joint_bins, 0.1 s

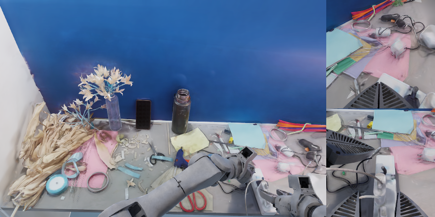R joints -125 -40 43 -143 71 -55 -19, 373 -389 106, 66 1 -76, 2 -100 0, 56. L joints 44 -11 55 -79 -16 52 2, 496 -360 80, 44 -65 -62, -83 -55 0, 0. Camera -35 39 876, 75 -2 -66, 1 -100 3

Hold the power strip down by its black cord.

129 127 126 129 128 128 127 118 125 129 132 130 119 126 133 0
